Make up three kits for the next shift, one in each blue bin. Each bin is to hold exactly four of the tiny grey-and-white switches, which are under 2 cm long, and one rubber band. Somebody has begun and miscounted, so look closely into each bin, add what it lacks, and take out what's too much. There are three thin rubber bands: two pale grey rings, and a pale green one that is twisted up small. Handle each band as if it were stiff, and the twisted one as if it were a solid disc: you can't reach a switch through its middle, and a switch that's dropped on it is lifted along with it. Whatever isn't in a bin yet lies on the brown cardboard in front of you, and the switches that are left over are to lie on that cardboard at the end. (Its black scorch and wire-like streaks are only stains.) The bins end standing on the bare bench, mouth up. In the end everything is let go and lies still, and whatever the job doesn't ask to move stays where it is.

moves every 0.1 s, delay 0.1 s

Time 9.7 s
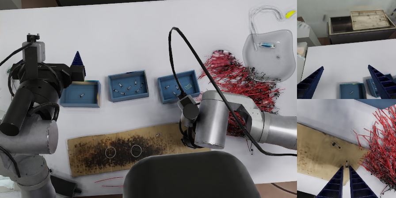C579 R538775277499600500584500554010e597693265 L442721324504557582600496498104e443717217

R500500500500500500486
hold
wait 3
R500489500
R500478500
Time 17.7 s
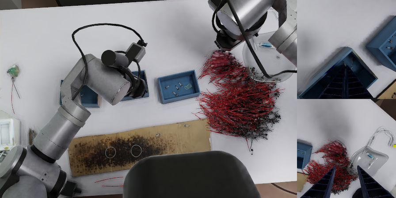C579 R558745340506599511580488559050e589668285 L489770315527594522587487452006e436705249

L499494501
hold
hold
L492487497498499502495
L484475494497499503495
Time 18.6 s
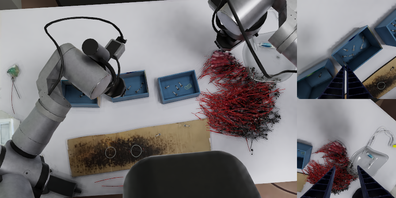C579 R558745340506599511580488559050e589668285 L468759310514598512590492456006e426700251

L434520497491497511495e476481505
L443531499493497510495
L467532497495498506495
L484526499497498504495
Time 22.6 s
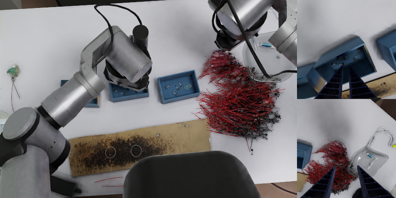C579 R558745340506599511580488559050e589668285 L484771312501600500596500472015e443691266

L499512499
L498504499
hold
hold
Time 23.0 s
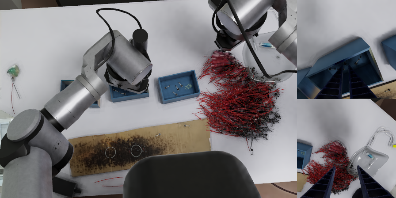C579 R558745340506599511580488559050e589668285 L484773312500600500596500473015e444692266

L498503500
L498505499
L498506499
L499505499
L500504500
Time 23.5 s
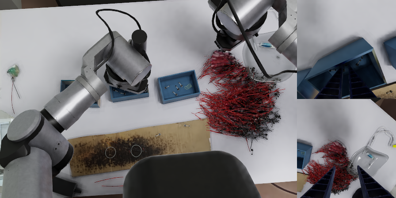C579 R558745340506599511580488559050e589668285 L483775312500600500596500473015e444692266

L500503500
L500503500
L500500500
hold
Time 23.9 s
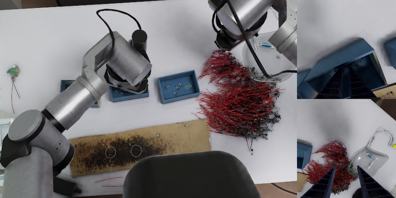C579 R558745340506599511580488559050e589668285 L484775312500600500596500472015e445692266

hold
hold
L500500500500500500485
L500500500500500500485
L500500500500500500496
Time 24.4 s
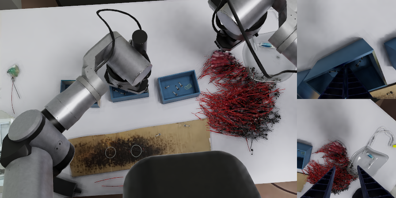C579 R558745340506599511580488559050e589668285 L484775312500600500596500472005e444692266

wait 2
L500489500
L500478500
L500483502
L501494502
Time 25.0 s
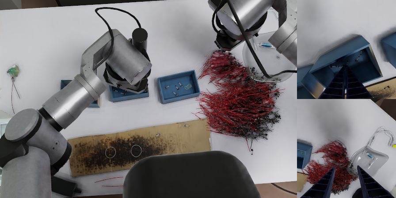C579 R558745340506599511580488559050e589668285 L484770312500600500596500472005e443691266

hold
hold
L491488498
L481476497
L460469495500498500496
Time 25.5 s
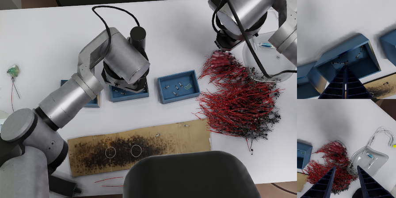C579 R558745340506599511580488559050e589668285 L478764311500600499596500473005e435689264

L446467491
L443484491500497500496e448486486
L452501492e457488485
L464525493500499501496
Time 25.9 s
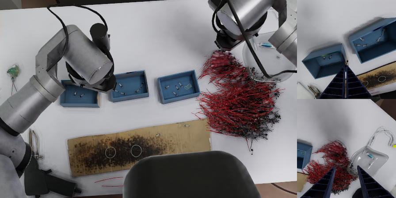C579 R558745340506599511580488559050e589668285 L458758307500600500597499476005e422687260

L475541495
L488539495499499500496
L494529497
L501514499
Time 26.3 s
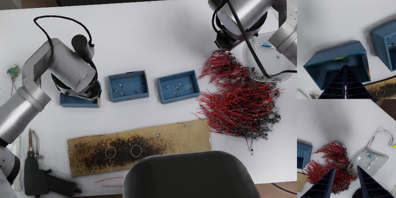C579 R558745340506599511580488559050e589668285 L452772306500600500597500477005e418689256

L500505499
hold
hold
L500501501501500500514
L500501501501500500510
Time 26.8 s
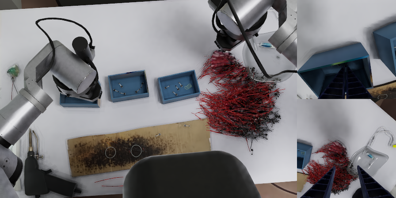C579 R558745340506599511580488559050e589668285 L452773306500600500597500477011e418690256

L502487500501494501506
L503473500502487502500
L516461505505476503500
L527457507507468505500
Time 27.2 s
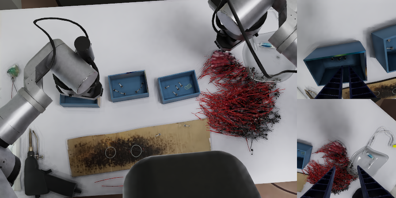C579 R558745340506599511580488559050e589668285 L453765305496600502600504499014e420689257

L542469509509466504500
L548483510510465503500e534499520
L550499507508468502500e538500518
L545508509508471503500
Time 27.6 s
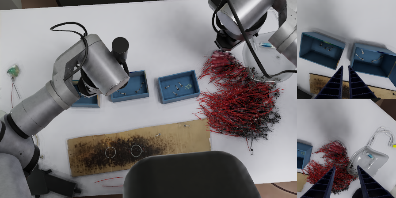C579 R558745340506599511580488559050e589668285 L472756310487599510587506549014e430690263

L531515505506480502500
L517515504504489501500
L505510503502494500500e505496504
L502504500e499494504
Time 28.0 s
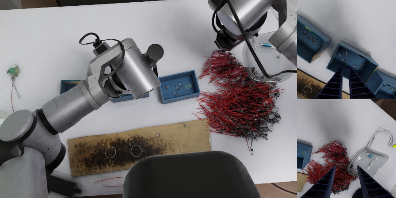C579 R558745340506599511580488559050e589668285 L482762312484598513575504566014e440691266

L497499503
hold
hold
L498509502
L497517503
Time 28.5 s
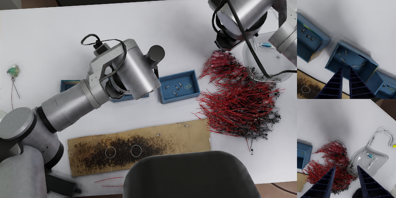C579 R558745340506599511580488559050e589668285 L481763313484598514575503567014e440690266

L495523502
L496524502e503501500
L496519501e502499501
L496512502
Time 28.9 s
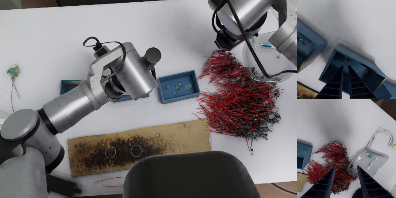C579 R558745340506599511580488559050e589668285 L480772314484598513575504566014e440691266

L498506501
L500502500
hold
hold
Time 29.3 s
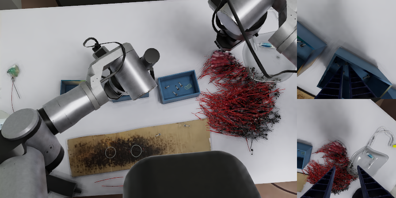C579 R558744340506599511580488559050e589668285 L479773314483598513574504567014e441691266

L500503500499501501500
L500505500
L500505500
L499504500
L500504500
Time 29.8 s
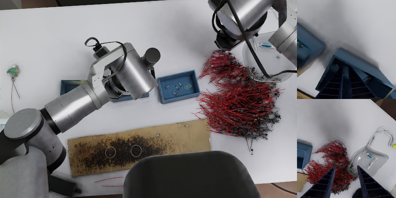C579 R558744340506599511580488559050e589668285 L479775314482598513575505566014e442691266

L500503500
L500503500
L500500500
hold
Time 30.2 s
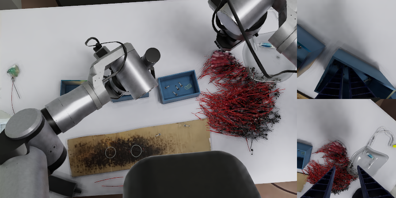C579 R558744340506599511580488559050e589668285 L479775314482598513575505566013e442691266

hold
hold
L500500500500500500487
L500500500500500500486
hold
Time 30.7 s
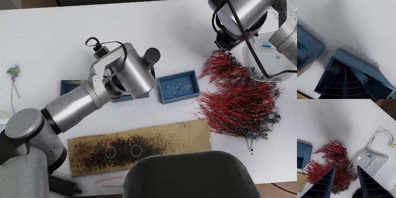C579 R558744340506599511580488559050e589668285 L479775314482598513575505566004e442691266

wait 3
L502489498
L504478497
L504483500
L502494501
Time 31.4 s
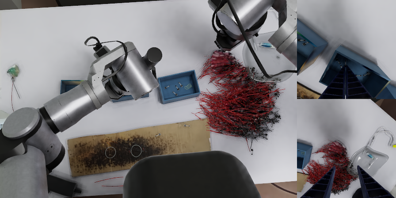C579 R558744340506599511580488559050e589668285 L480770314483598513575505566004e441690266

hold
hold
L496487499
L493475497
L476471498498505498497
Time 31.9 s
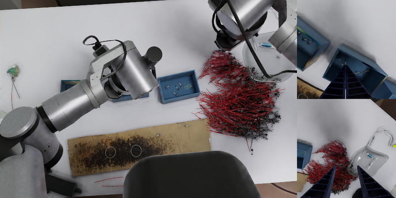C579 R558744340506599511580488559050e589668285 L478765313482598512575506566004e436689266

L460473497496510497497
L441488498493516496497
L440502497491522493497e448481484
L446521499492518493497e463490484
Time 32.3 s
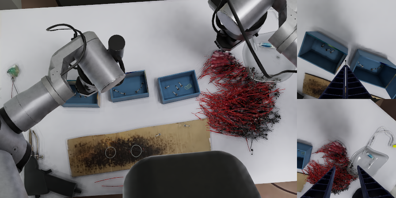C579 R558744340506599511580488559050e589668285 L455761310494600505591504542004e421684262

L458533500494516494497
L478533497495510496497
L488525499498504498497
L500513500499503498497
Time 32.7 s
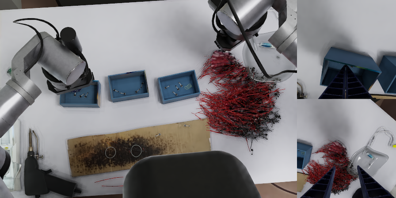C579 R558744340506599511580488559050e589668285 L447772310500600500596500529004e415683258

L499505499
hold
hold
hold
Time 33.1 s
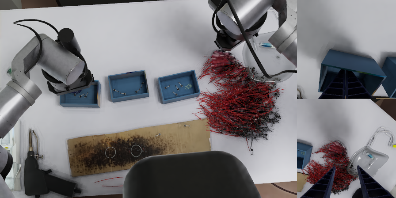C579 R558744340506599511580488559050e589668285 L447772310500600500596500529004e416684258

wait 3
L500501500500500500514
L500501500500500500511
L502489498500500500507
L504476496
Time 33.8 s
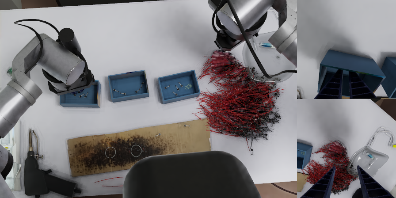C579 R558744340506599511580488559050e589668285 L447771309500600499596500529015e415683258

L513469487501499500530
L523470478501499500530
L535481463500500500518
L541490455
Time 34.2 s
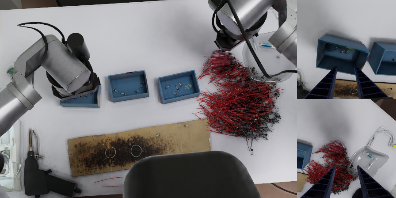C579 R558744340506599511580488559050e589668285 L456760301499600501595500531043e413683257

L545501450
L545507450
L544514450499500500500
L543517450
